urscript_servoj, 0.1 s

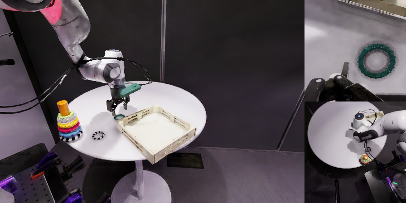R joints 8 35 10 -114 -9 148 -74, 574 192 41, 0 0 -100, -99 -17 0, 84. Camera 180 -485 528, 61 63 -48, 72 -69 0
servoj([0.1418, 0.6097, 0.1775, -1.9930, -0.1610, 2.5907, -1.2988])
rq_move(11)

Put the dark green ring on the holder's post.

servoj([0.1504, 0.6384, 0.1721, -1.9897, -0.1665, 2.6159, -1.2897])
rq_move(13)
